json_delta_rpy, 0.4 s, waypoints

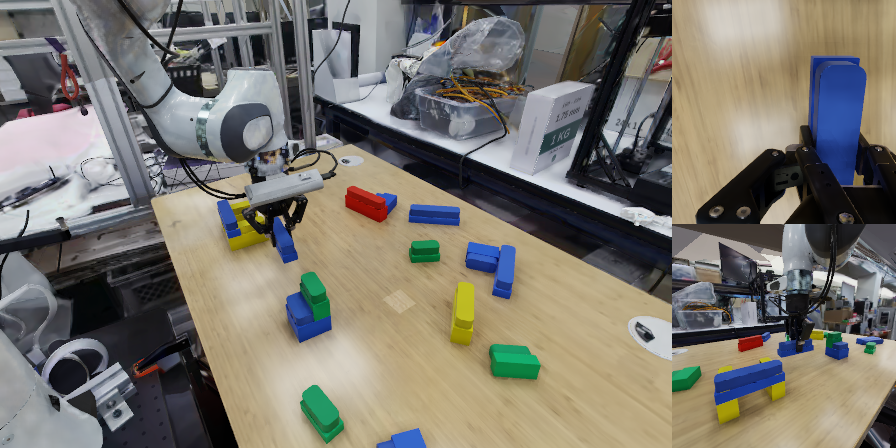R 441 204 69, 1 0 -100, -99 16 -1, 31. Camera 224 -384 508, 44 71 -56, 83 -55 -5

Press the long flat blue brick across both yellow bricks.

{"arm": {"position": {"x": 1.5, "y": 55.3, "z": 45.5}, "rotation": {"roll": 0.3, "pitch": 0.2, "yaw": 1.4}, "grip": 0.00}}
